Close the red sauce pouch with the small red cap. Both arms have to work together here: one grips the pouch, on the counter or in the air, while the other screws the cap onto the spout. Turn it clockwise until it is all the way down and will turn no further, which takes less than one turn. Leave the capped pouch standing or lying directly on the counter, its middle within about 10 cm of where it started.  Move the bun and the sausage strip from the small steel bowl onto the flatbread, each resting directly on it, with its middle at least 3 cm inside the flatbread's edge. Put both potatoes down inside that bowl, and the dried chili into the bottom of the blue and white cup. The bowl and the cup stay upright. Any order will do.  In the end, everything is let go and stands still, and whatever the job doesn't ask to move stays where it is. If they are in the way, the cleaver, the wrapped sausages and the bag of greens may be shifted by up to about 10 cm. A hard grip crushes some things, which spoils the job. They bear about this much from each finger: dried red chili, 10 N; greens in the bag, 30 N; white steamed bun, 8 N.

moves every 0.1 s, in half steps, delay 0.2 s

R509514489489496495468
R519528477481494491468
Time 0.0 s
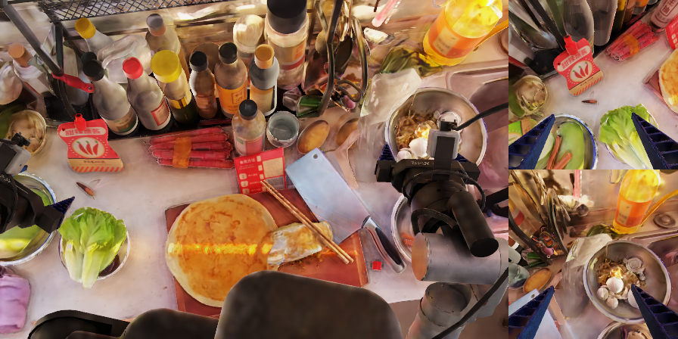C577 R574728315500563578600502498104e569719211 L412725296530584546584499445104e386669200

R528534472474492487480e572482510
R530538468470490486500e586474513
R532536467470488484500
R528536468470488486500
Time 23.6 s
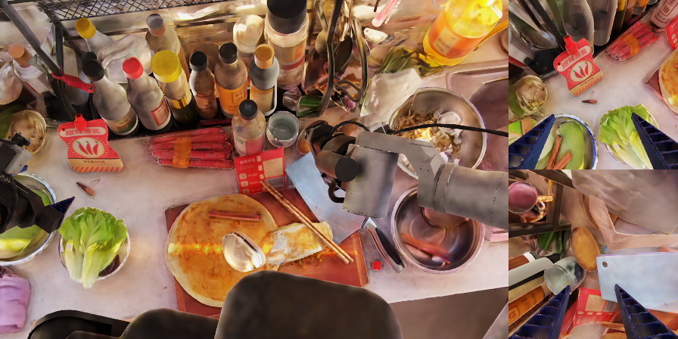C577 R533753319484590540543543420061e595653264 L412725296530584546584499445104e386669200

R513504508504496501500
R514502512506496501500
R515502510506496499500
R513502508
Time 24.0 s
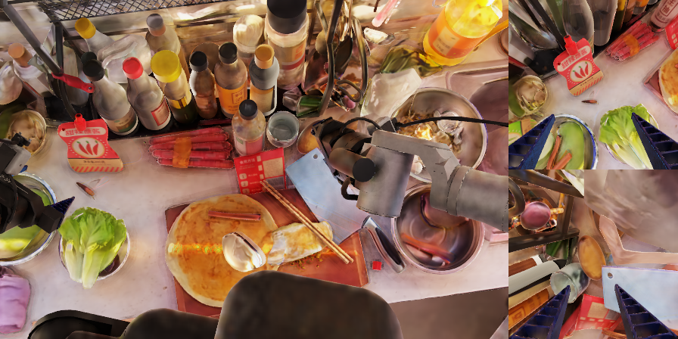C577 R535753322482588544544547424061e598653262 L412725296530584546584499445104e386669200

R511502509504498499500
R511502509504498501500e513512488
R511502507504496501500e513512488
R507500507
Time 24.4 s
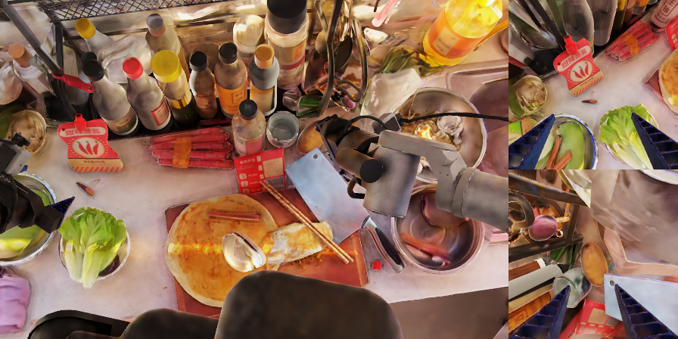C577 R538753324481587546546549426061e599654261 L412725296530584546584499445104e386669200

R503498504
hold
hold
hold
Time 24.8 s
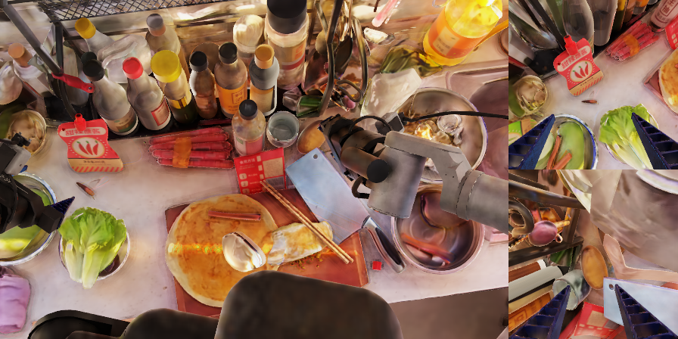C577 R538753324480586547547550427061e600656260 L412725296530584546584499445104e386669200

R499504504509496493500
R497508505516494484500
R490514497517492479500
R488514500519490477500
R489530512515492480500
R491544519512494482500
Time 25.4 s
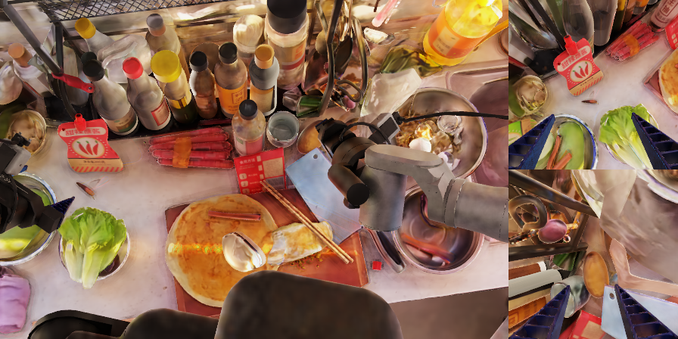C577 R538755326490581558558552437061e597660262 L412725296530584546584499445104e386669200

R500552530507498489500
R499556536
R502544532
R503532522
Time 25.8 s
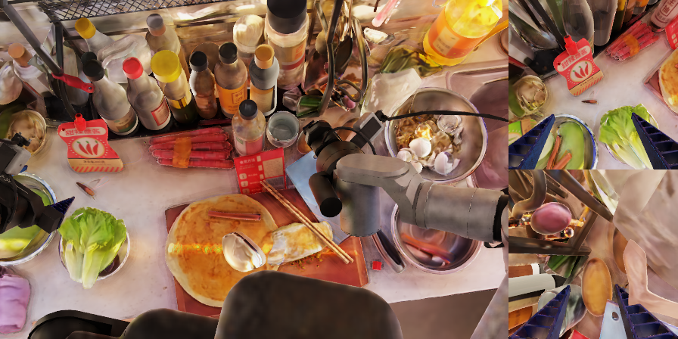C577 R536764332494578562563551442061e591667264 L412725296530584546584499445104e386669200

R503516510500500498460
R502508502500500498460
R500504498498500500460
R498504498498500500461
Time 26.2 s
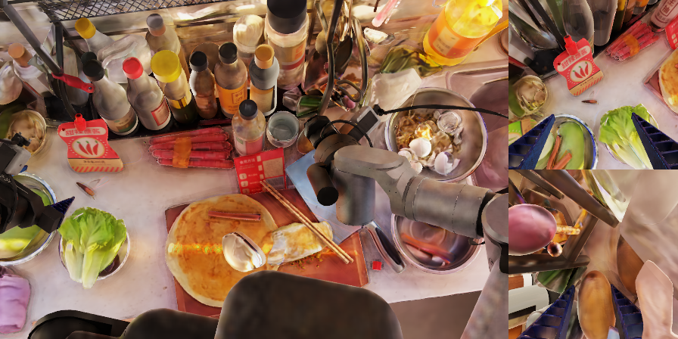C577 R537767335495578562564551442040e588670265 L412725296530584546584499445104e386669200

R499502496500500500461
R499502496500500500461
R499490496
R500476498
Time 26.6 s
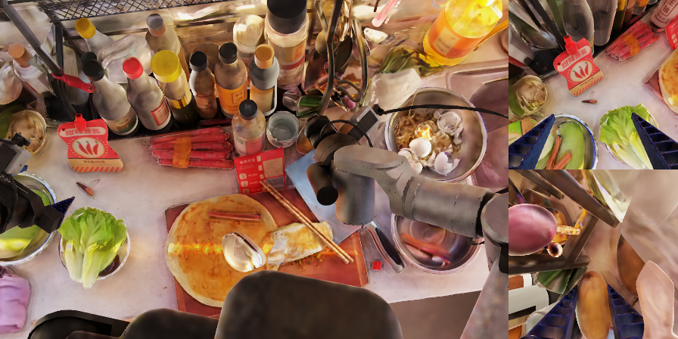C577 R536767335494578562564551442040e589670265 L412725296530584546584499445104e386669200

R503456495
R507444489
R512438468
R518436451
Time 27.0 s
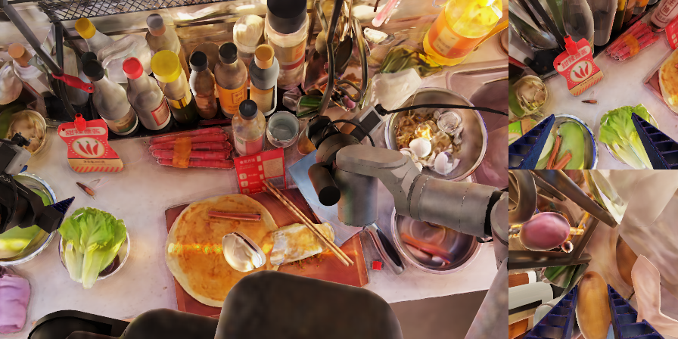C577 R537761333495579561564550441040e592666264 L412725296530584546584499445104e386669200

R514450456
R506462471
R500478488
R500488502
